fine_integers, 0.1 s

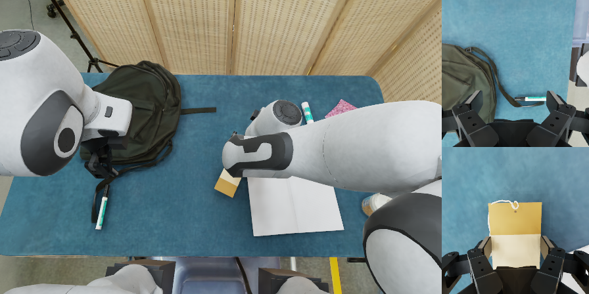R 449 -62 53, 8 21 -98, -35 -91 -22, 64. L 324 259 292, -4 -2 -100, -100 -4 4, 85. Camera 132 7 835, 39 1 -92, 7 -100 2
44853,-6200,5334,-28714,5399,-569,6413,32372,25925,29180,22354,-21490,-227,8493

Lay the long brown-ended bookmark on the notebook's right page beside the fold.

43676,-9006,6232,-29073,4791,-402,2437,32372,25925,29179,22354,-21490,-227,8492
